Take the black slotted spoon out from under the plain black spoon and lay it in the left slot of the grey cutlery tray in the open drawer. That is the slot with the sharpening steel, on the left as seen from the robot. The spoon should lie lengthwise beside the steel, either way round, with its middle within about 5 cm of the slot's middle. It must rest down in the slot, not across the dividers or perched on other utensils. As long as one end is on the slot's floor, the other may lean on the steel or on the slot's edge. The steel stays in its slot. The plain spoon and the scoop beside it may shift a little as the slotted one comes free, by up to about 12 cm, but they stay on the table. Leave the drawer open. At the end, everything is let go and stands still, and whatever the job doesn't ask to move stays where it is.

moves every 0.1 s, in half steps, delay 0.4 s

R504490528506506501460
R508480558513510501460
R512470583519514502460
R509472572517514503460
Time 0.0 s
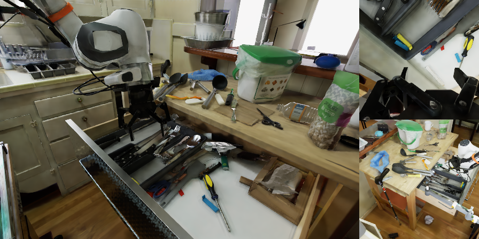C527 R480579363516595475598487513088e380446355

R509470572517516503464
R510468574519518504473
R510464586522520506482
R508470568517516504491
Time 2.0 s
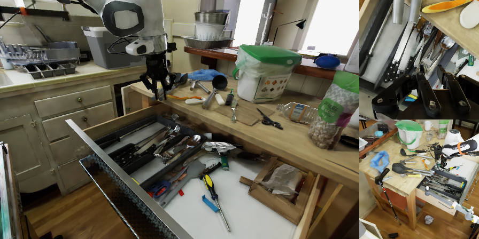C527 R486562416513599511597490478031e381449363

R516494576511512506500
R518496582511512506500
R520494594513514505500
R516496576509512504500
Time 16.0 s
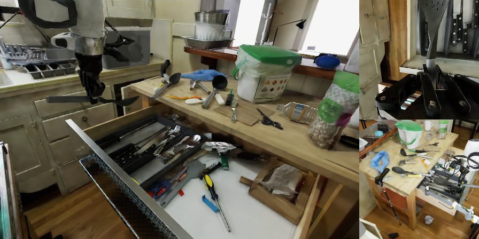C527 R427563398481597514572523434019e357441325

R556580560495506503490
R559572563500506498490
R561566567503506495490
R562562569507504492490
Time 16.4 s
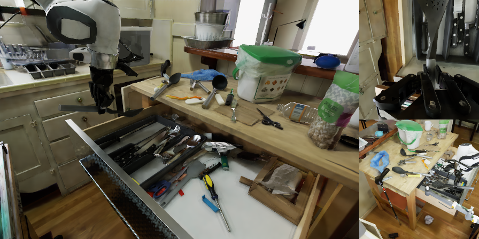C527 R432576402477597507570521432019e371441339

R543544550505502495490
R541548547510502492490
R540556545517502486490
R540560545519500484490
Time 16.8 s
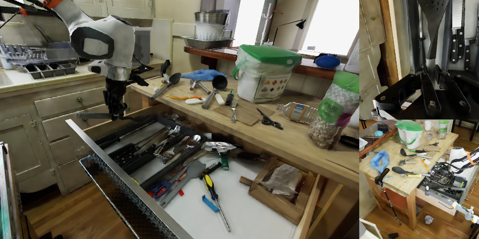C527 R440586411478597508569521430019e383445349

R532574536526500476490e535530548
R526582527529500473490e542536544
R515564513522500477490
R506562501518498478490
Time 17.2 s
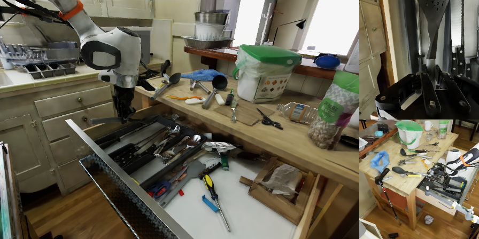C527 R445592418482597515569523431019e389449355

R504554499516498478490
R505544497516498480490
R505542495511498485490
R507536496508498490490
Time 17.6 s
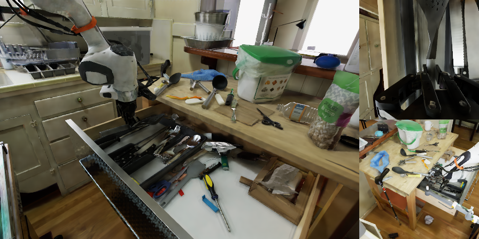C527 R450603423493595529570525433019e396454361

R511532502504498491490
R509522504503498493490
R507518505501498494490
R505516505
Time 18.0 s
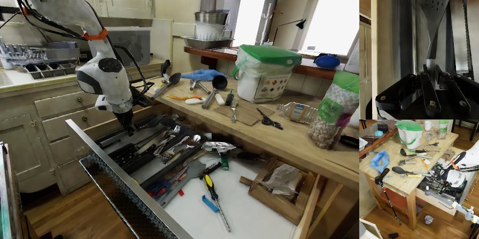C527 R449611422501593537572525435019e404458361

R505516503501498494490
R506516501
R506518499501498496490
R508514498
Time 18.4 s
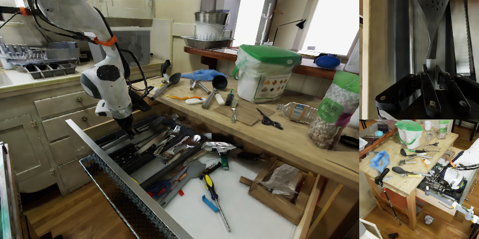C527 R450615423503592539572525436019e410462360

R508508498
R506504499
hold
hold
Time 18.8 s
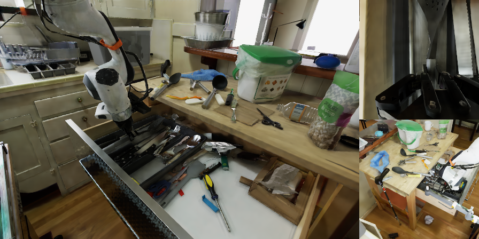C527 R450617423503591540573526436019e413465360

hold
hold
hold
hold
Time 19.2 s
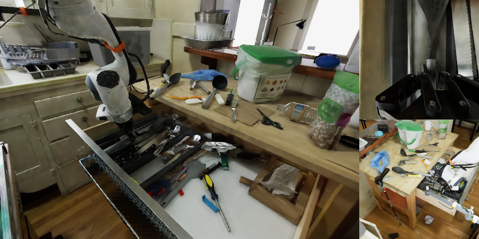C527 R450618423504591541573526436019e414466359

hold
hold
hold
R498500500500500500514
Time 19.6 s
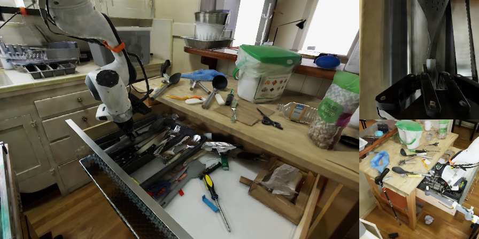C527 R450618423504592540573524436019e414466359

R498500500500500500511
R500498500500500500511
hold
hold
hold
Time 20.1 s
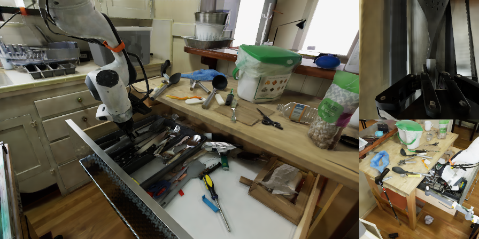C527 R450618423504592540573524436026e414466359

hold
hold
hold
hold
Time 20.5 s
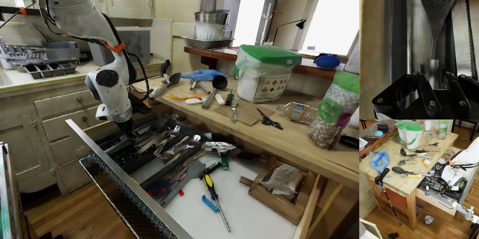C527 R450618423505592540573524436030e414466359

hold
R497466484
R496434470
R487400458
R473376451
R455358450497498505500
R439350454493498508500
R426346459490498510500
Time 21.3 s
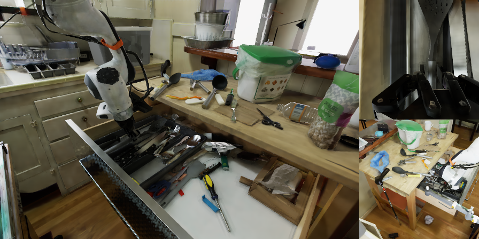C527 R453613422506592540574523436030e409461358

R418346460488500511500
R430390462490500508500
R449434464493502506500
R464476467495502505500
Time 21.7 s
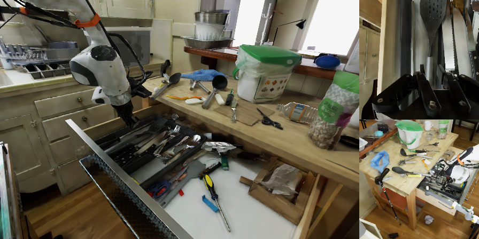C527 R450594419504592539574523437030e392449352

R476502474495502505500
R482510481497500505500
R485510487497500505500
R488506492
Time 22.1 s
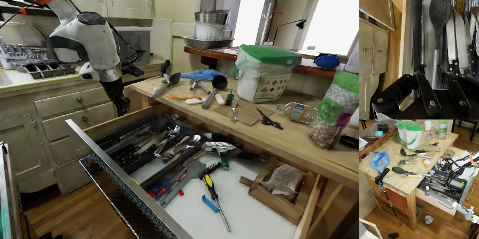C527 R444579417503593537574522437030e374442345

R493500495
R496498499
R498496500
R498496500
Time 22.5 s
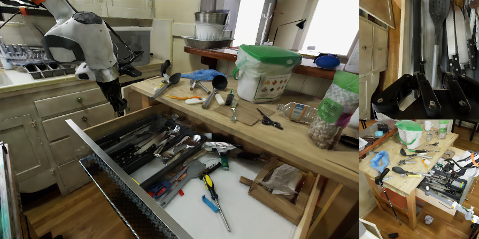C527 R442580414502594535574522436030e373442344

hold
hold
hold
hold
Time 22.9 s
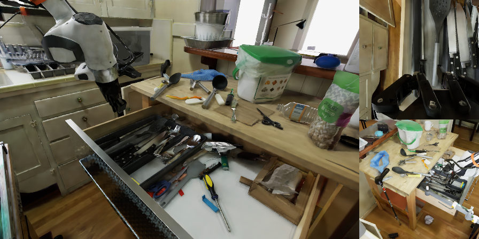C527 R442580414501594535574523436030e372442344

hold
hold
hold
hold
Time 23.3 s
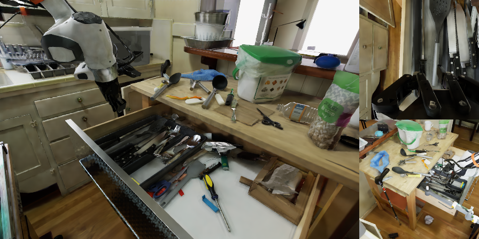C527 R442580414502594535574523436030e372442344

hold
hold
hold
hold
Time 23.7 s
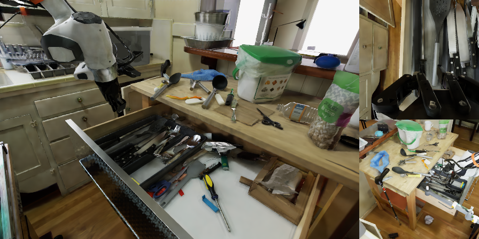C527 R442580414501594535574523436030e372442344

hold
hold
hold
hold
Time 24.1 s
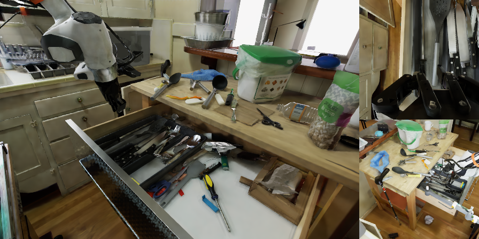C527 R442580414501594535574523436030e372442344

hold
hold
hold
hold
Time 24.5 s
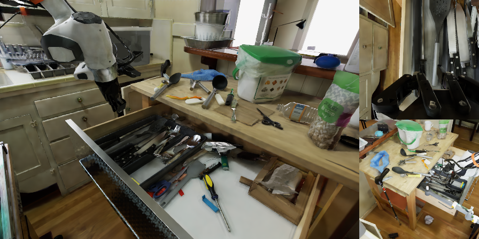C527 R442580414501594535574523436030e372442344

done
